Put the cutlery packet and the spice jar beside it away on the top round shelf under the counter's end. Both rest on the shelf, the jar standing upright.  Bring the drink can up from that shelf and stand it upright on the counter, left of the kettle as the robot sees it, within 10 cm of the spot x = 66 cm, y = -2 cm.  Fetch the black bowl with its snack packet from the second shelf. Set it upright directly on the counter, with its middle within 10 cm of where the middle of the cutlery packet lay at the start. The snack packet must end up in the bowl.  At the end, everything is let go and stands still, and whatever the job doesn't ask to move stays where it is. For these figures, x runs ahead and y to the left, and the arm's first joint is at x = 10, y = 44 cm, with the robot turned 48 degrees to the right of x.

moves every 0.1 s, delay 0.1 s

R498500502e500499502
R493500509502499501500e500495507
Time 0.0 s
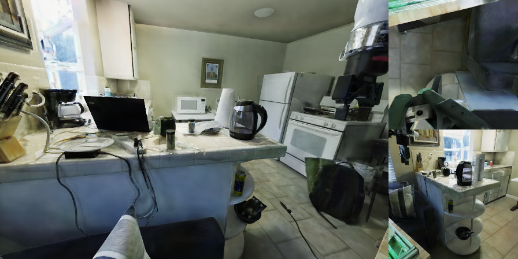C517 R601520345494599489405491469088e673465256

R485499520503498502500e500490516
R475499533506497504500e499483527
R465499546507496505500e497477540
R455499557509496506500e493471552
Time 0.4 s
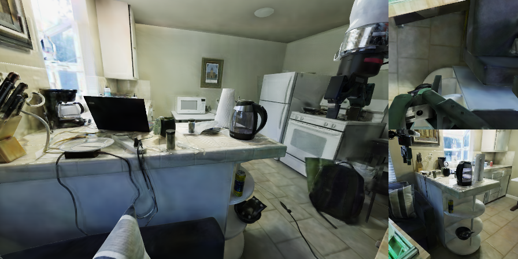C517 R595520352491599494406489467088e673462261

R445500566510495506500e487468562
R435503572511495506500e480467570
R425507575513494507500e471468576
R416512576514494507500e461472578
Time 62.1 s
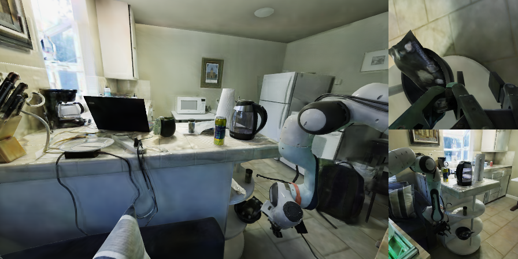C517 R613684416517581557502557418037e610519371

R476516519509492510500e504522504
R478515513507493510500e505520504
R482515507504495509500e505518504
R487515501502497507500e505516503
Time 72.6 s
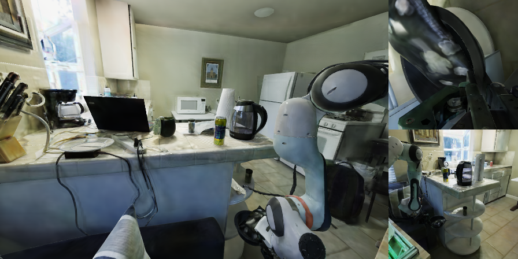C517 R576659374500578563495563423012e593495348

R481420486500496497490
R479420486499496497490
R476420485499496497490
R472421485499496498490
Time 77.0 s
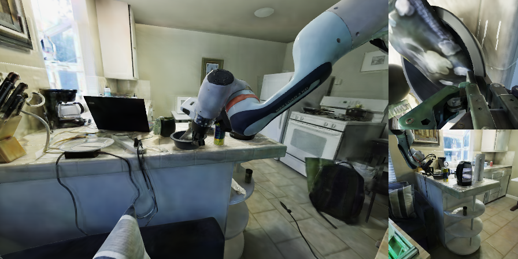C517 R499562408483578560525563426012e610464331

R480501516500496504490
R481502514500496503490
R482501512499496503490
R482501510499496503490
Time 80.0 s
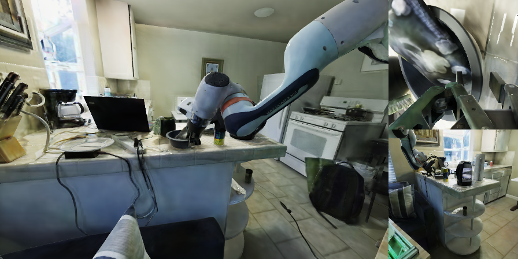C517 R494562412478578559526563427038e608467333

R500500502
R500500502
R503490494
R507479486
R509465479500500500507
R511455474500501500507
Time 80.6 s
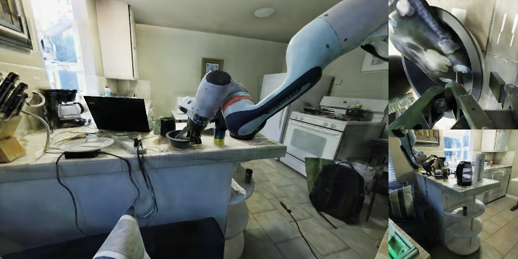C517 R494559411477577560526564428040e609465332

R512446475499501499526
R515440477499501498521
R515436480499501497539
R516434482499501496530
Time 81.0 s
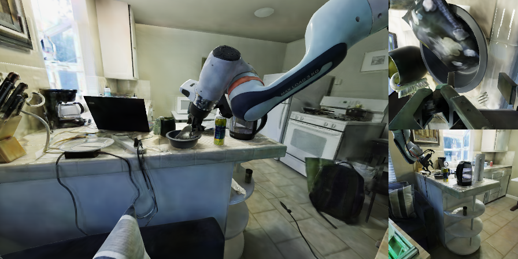C517 R495543405475576560524565428063e615459325

R513455486498501496520
R510477491498500496511
R507496495497500496500
R505506498497500496500
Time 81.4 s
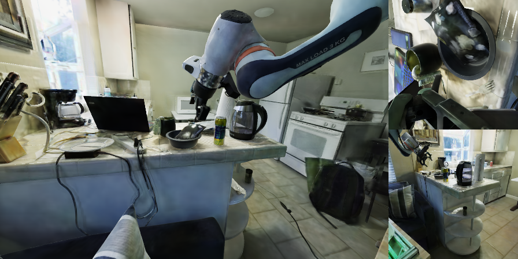C517 R497527401475575561524566429087e621455319

R504508499497500497500
R502505498497500497500
R501503499498500498500
hold
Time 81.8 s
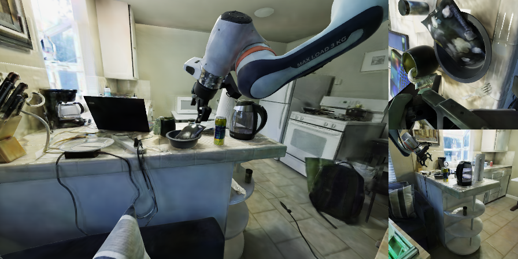C517 R499529401477577560526564428087e621454319

R498500500
R498499501
R497499501
R497499502
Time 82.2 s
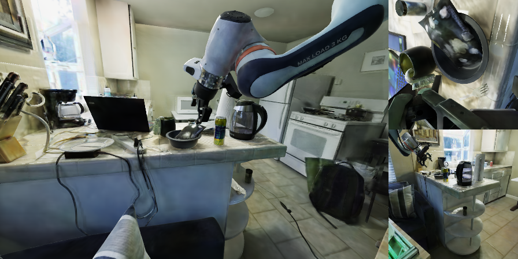C517 R499529400478577559526563427087e621454319

R497499502
R498500502
R498500501
hold
hold
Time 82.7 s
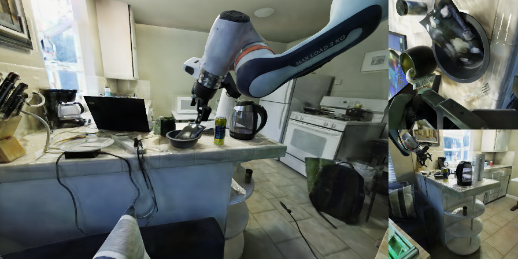C517 R498529401477577559526563427087e621455319

hold
hold
hold
hold
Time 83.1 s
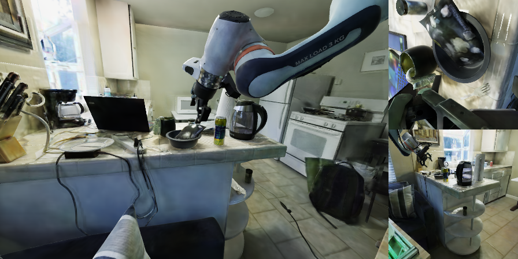C517 R498529401477577559526563427087e621455319

hold
hold
hold
hold
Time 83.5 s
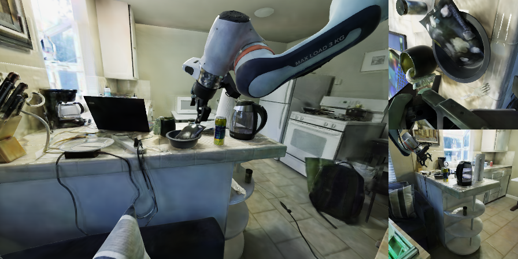C517 R498529401477577559526563427087e621455319

hold
hold
hold
hold
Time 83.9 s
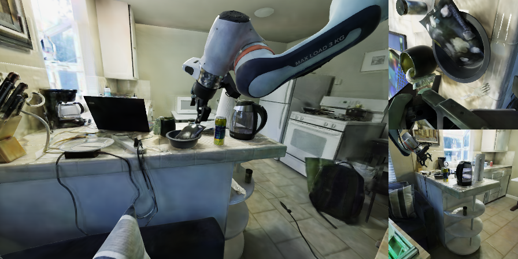C517 R498529401477577559526563427087e621455319

done
